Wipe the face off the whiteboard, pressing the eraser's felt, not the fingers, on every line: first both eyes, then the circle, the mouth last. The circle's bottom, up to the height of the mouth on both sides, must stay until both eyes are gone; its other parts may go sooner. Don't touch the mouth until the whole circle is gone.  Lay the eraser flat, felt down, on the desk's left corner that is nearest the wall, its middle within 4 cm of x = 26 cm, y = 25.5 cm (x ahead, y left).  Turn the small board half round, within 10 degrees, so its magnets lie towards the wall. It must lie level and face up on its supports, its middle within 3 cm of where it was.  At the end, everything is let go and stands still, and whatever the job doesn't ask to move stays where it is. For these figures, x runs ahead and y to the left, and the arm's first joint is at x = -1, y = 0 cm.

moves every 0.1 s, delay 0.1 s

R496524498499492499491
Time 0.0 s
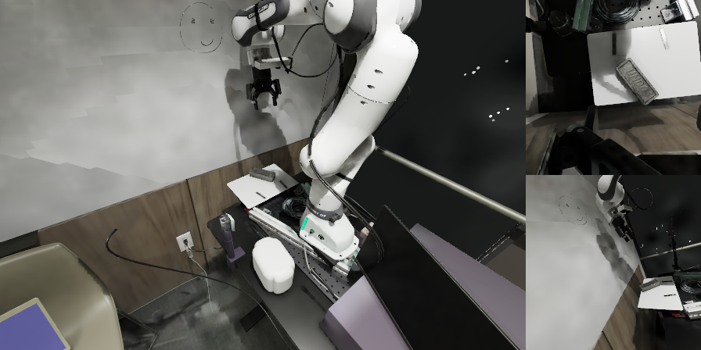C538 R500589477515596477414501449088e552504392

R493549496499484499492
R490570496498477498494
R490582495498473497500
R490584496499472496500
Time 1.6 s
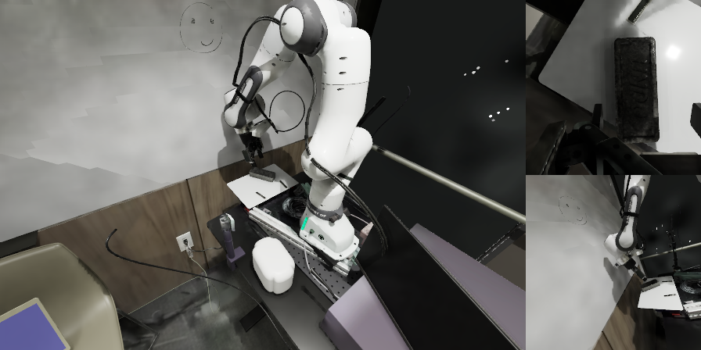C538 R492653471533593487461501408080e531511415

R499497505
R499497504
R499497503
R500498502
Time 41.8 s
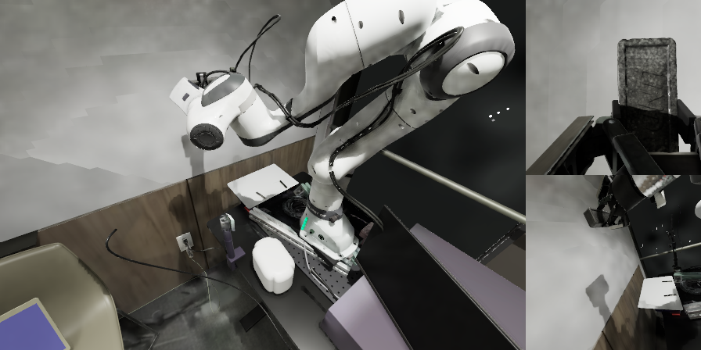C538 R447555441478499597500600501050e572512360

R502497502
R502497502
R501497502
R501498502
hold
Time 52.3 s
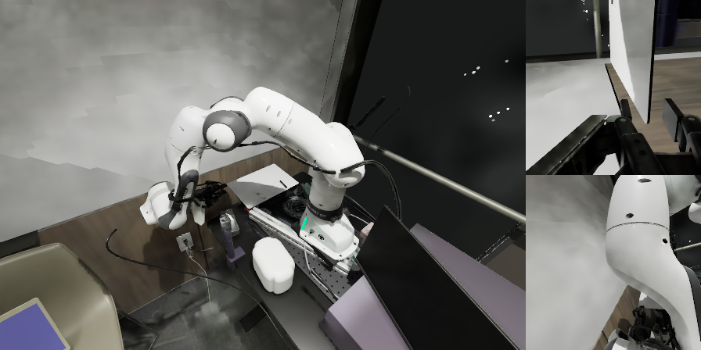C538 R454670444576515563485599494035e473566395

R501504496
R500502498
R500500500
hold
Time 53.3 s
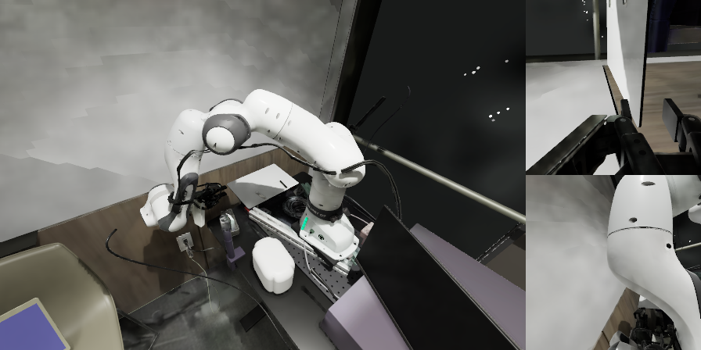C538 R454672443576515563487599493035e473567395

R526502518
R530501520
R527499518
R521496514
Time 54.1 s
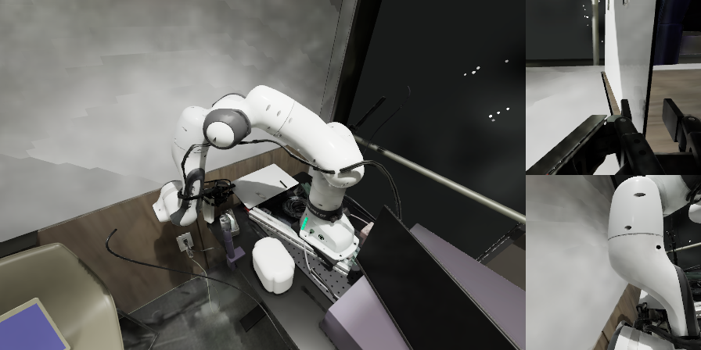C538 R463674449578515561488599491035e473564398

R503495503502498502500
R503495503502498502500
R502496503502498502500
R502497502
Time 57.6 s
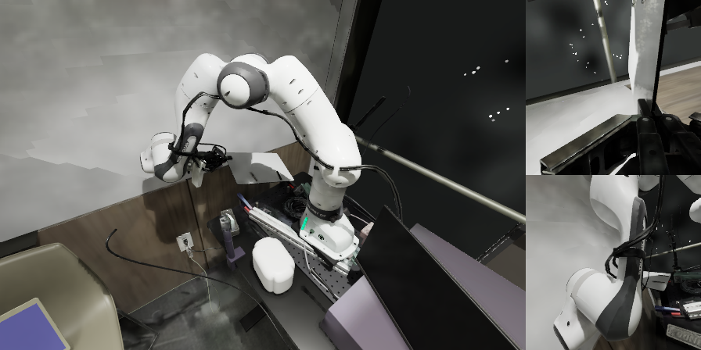C538 R462634459584528546466594505004e488537403

R536433507499522526496
R537439504501522526496
R538445501503524525496
R539450499504524525496
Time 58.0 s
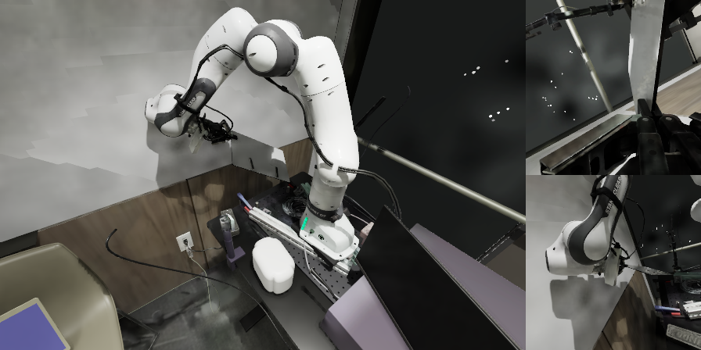C538 R469614466582550528444581516004e506520405

R540456497505525523496
R540460495506526522496
R539465492507527521496
R537468490507528520496
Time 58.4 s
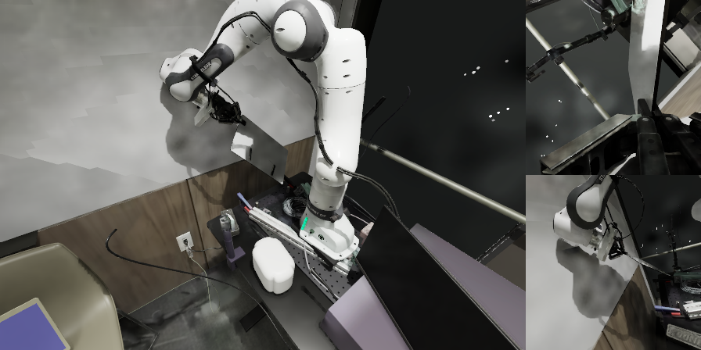C538 R478599469574566513434565538004e523511404

R536473487508529519496
R534477485509529517496
R532481483509530515496
R531483482509531514496
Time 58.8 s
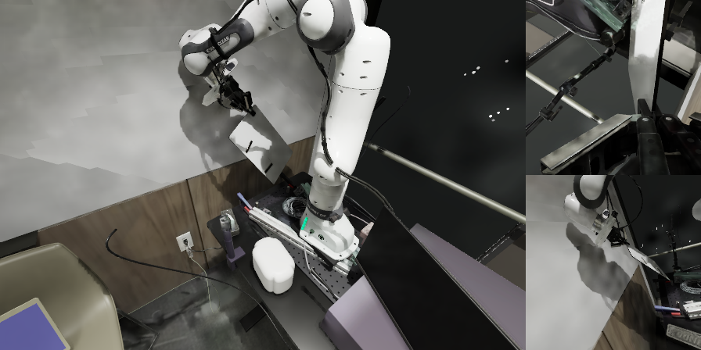C538 R488590469563577502439548563004e537506401

R528487480509532512496
R526489479509532510496
R523492478508533509496
R521493478507533508496
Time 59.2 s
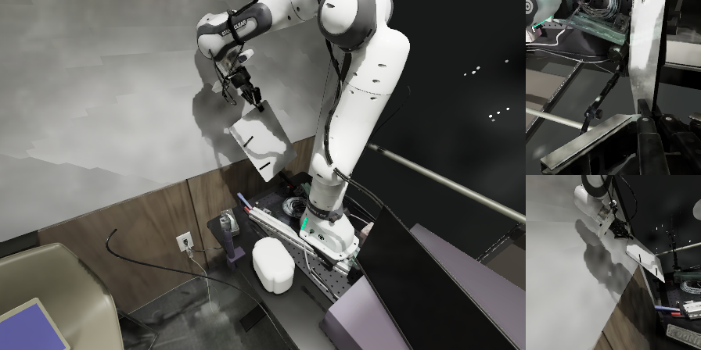C538 R496585467555584494458534584004e547504397

R519494478506534506496
R517495479504534505496
R516496480502535504496
R515497480501535503496
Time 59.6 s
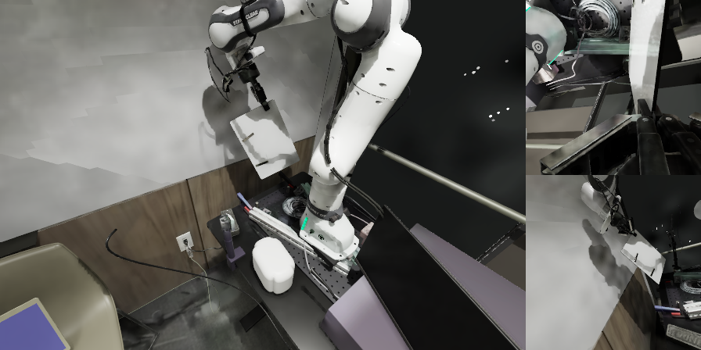C538 R501583465547587486487523596004e554504394

R514498483498536502496
R513499484495536502496
R513500487493536503496
R512501490491535504496
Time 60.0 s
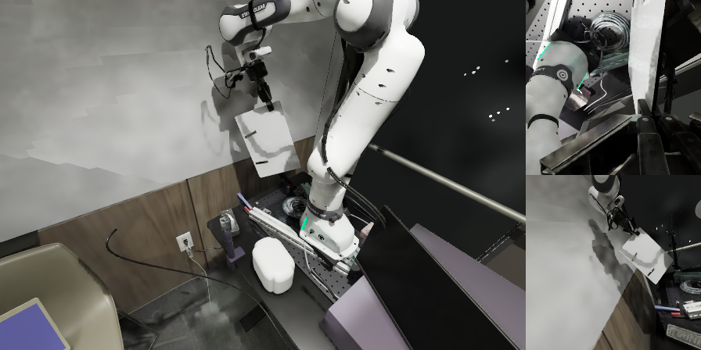C538 R506583463538588473521521596004e556504393

R513503493488535505496
R513505495486534507496
R514511498483532509496
R514516500481531512496
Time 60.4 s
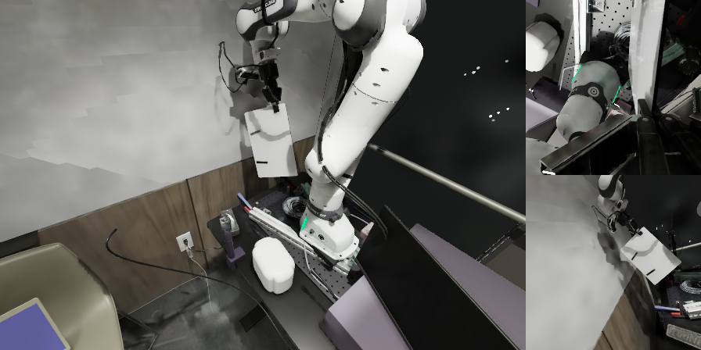C538 R511585463521587456550529581004e557504395

R515522502479528515496
R516526503479527517496
R516534504479523520496
R516540506480521524496
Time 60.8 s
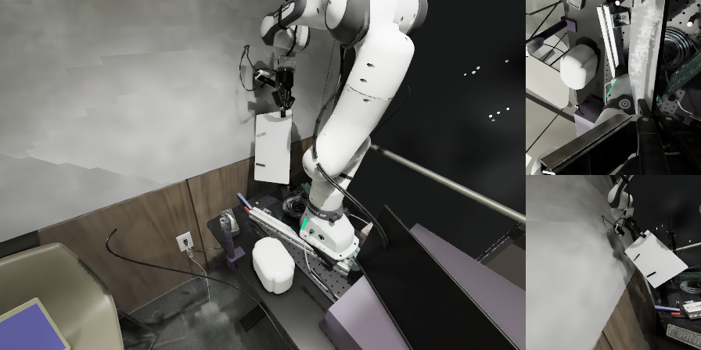C538 R518592465496579439567548557004e556505400

R515548506481518527496
R514555508481517529496
R512562508482515530496
R511567508483514531496
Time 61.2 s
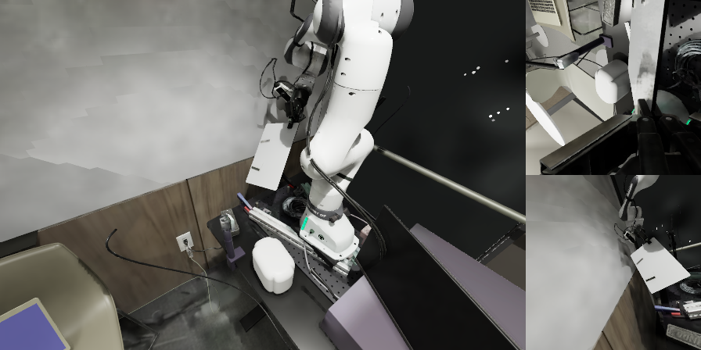C538 R526606466466562430562571533004e552508412

R509570506484513531496
R508571505484512532496
R506570505486513532496
R505569505487513532496
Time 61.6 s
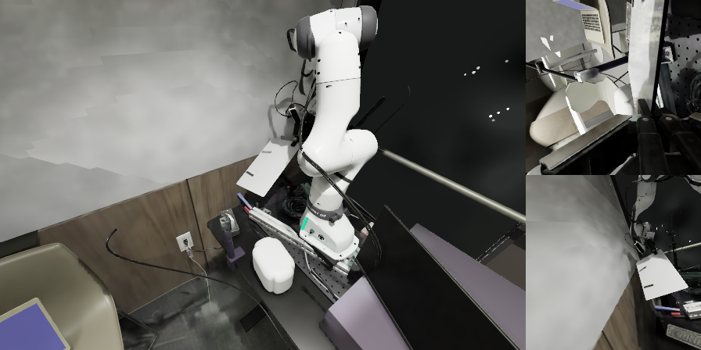C538 R531628466442539429543589514004e545519435

R503565505490512530496
R501560504492511527496
R499549507495508520496
R497539509497505514496
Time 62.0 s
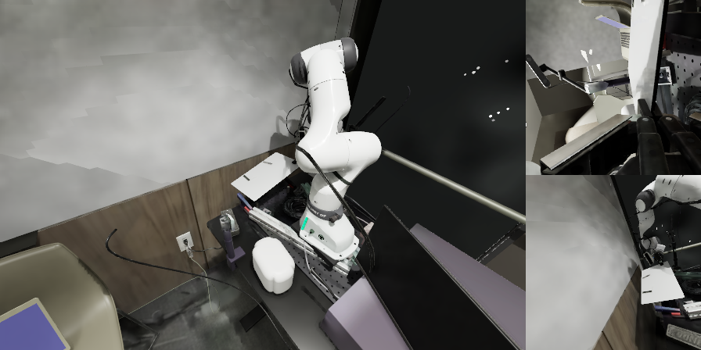C538 R533650464426516434522598500004e547540457

R496519511499502509496
R494503512500501507496
R494492512501501506496
R495489511501502505496
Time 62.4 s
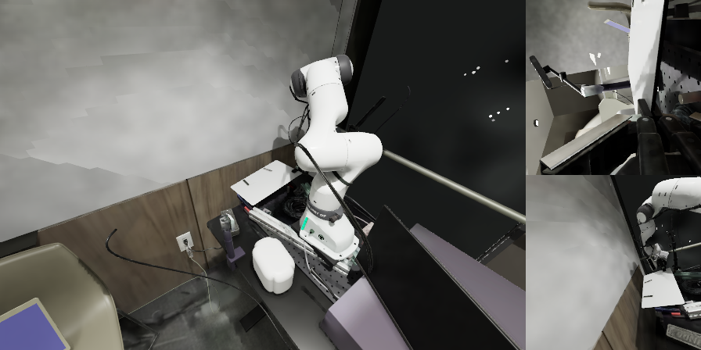C538 R533661464425510435516599497004e549552464

R496488510501502505496
R496489508501502505496
R497491506501502504496
R499494504
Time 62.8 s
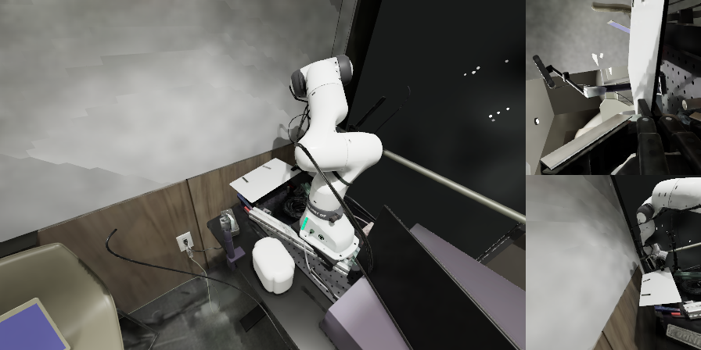C538 R532659466424508435513599497004e549552464

R500497501
hold
hold
hold
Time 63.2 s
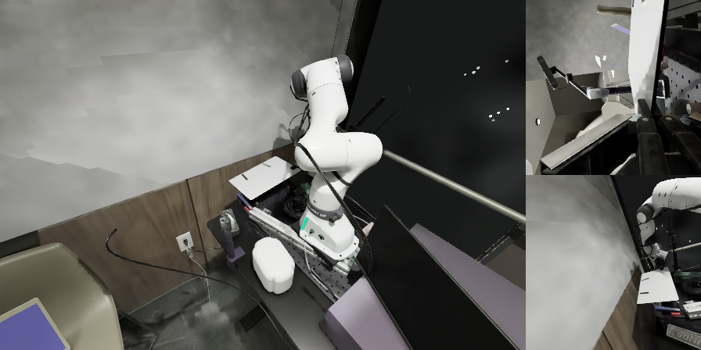C538 R532658466423507436511599498004e549552464

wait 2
R498506497
R498511495
R497516493
R496521491
R496524492501500498496
R496525493502500497496
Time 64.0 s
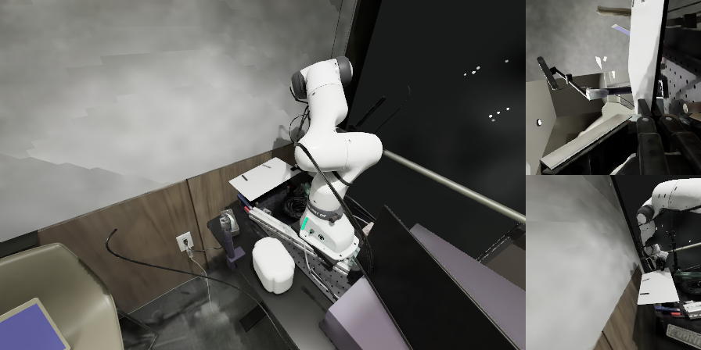C538 R532660465423506437511599497004e549554465

R497523495503500495496
R497521497505499494496
R497519497506499493496
R498521498506499492496
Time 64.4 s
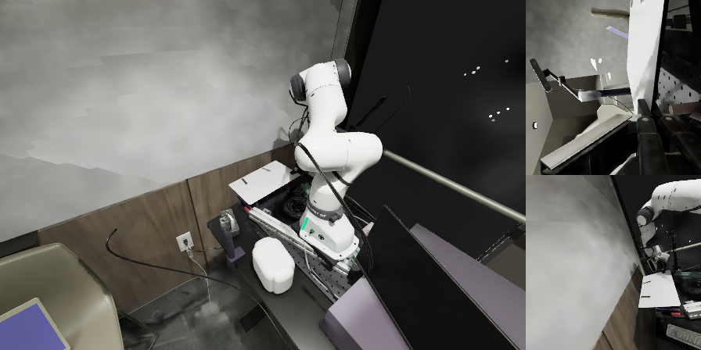C538 R532664465422509438512599499004e548556465

R499521498507499491496
R500521498507499490496
R501518498506499491496
R502517498506499491496
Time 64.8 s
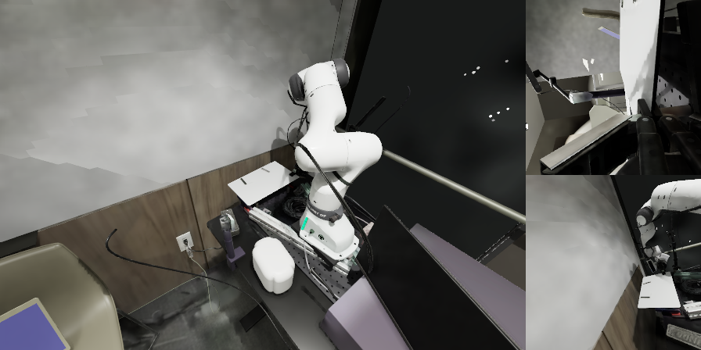C538 R531667465423512438514599502004e547555465

R503517499505500491496
R504518499505500491496
R504518499505500491496
R504518500505499491496
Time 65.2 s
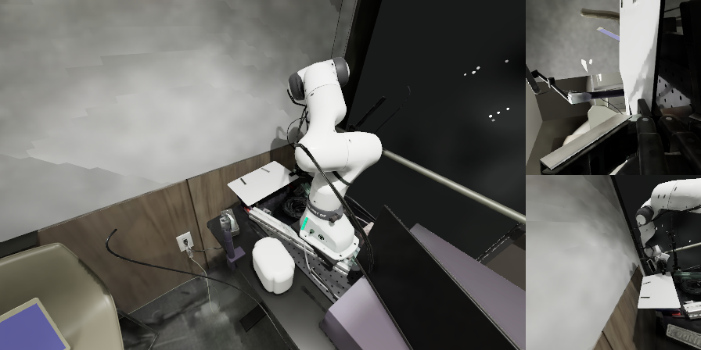C538 R531667464423513438515599502004e546554465

R503517500504499492496
R503514501503499493495
R503511501502499495494
R503508501501500497493
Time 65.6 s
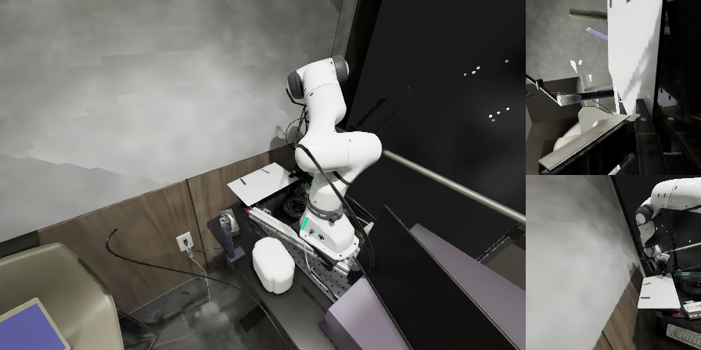C538 R531669464424518438519598506007e545553464

R503505501
R503503501
R502501501
R502501501
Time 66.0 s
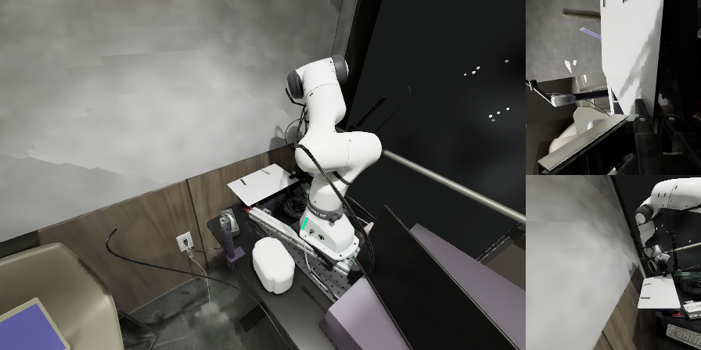C538 R531671464424521438522597507008e545553464

R502500501
R502500502
R502500501
R502500501
R502500501
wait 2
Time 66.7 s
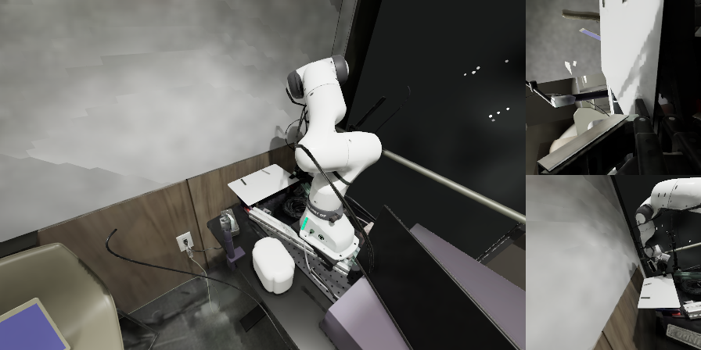C538 R531671464424521439522597507008e545553464

R503498503501497500514
R505496506502494500510
R507495507504491500518
R506488504504489501509
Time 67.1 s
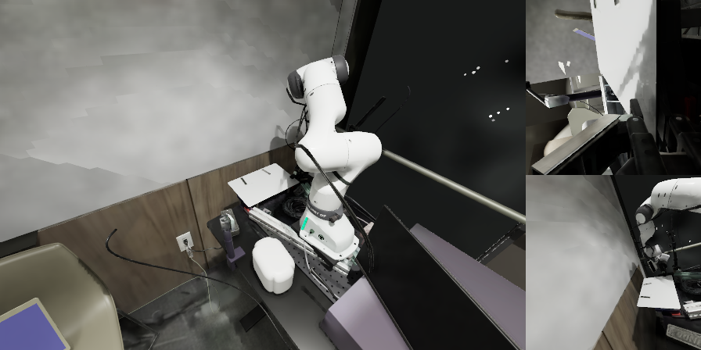C538 R533673466425525438525596509019e545553464

R506488502504487501506
R506489501505486501500
R507487501505487502500
R509485502506488503500
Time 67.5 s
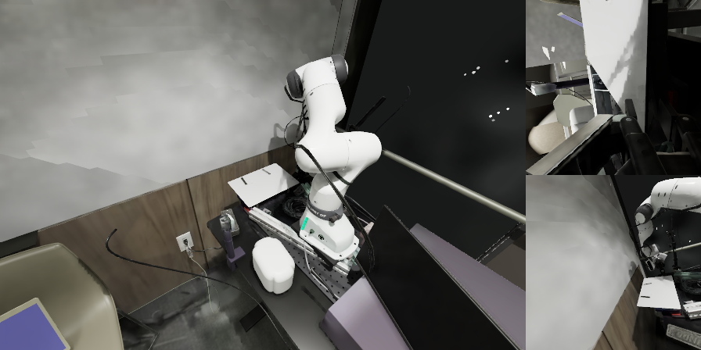C538 R537673469433532433528595517027e544552463

R511476502508489504500
R513467502510489506500
R507447498511490504514
R501429493511491501514
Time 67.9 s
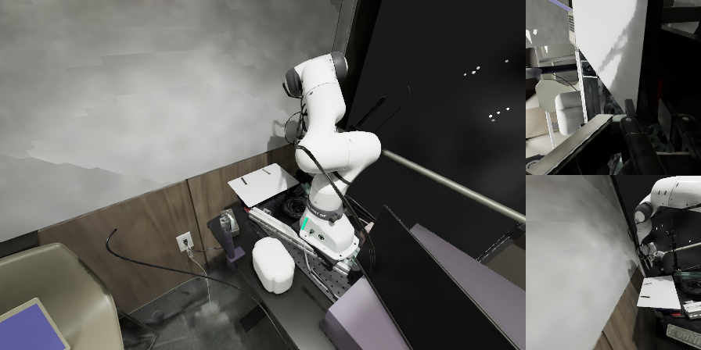C538 R542671473440539430528592527028e543548461

R494438488507494502511
R489453484504496503500
R488472481500497504500
R491485480498498504500
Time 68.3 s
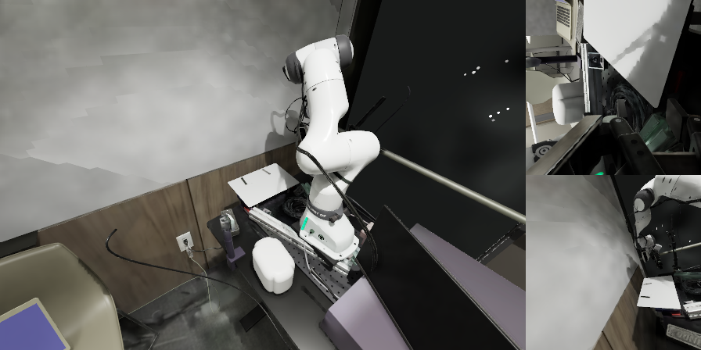C538 R543657475444548432529588538041e542537454

R492491480497498504500
R493491482497498504500
R493490486498497504500
R494489492499497504500
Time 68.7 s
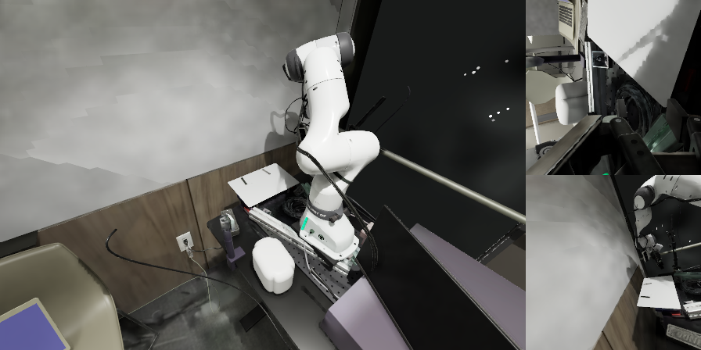C538 R542657472444546431529589536041e542535453

R496490496500498504500
R498493500
R500496501
hold
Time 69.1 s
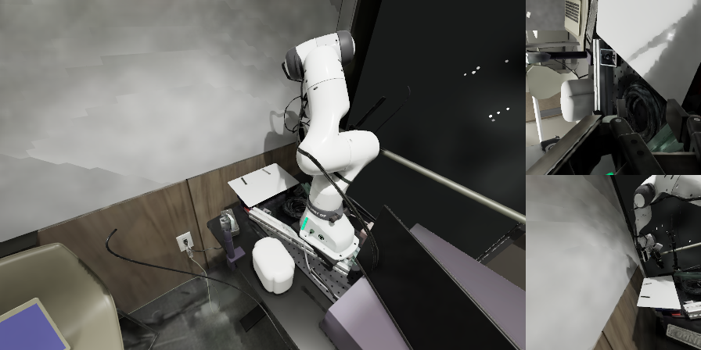C538 R541654470444544430525590537041e541534452

R502501500
R502501500
R502502501
R502502501
